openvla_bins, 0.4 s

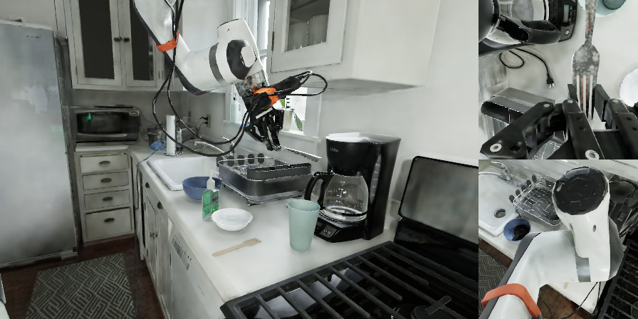R 100 -46 794, 36 83 43, -78 51 -35, 23. Camera 408, 4 -98 -22

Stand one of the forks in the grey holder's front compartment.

135 104 158 162 175 137 0
